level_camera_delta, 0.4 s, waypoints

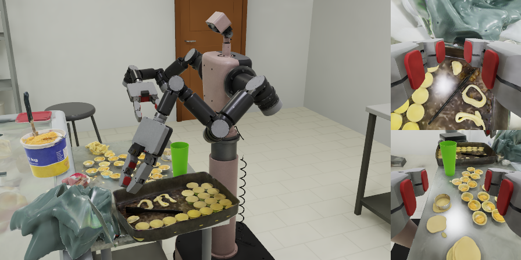R -218 643 1950, 32 41 -85, -94 3 -34, 106. L -243 701 1308, -42 84 -35, -62 2 79, 40. Base. Camera 845, 0 34 94, 100 0 0

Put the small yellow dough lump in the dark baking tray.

R500500500500500500499 L500500500500500500497 B500500500
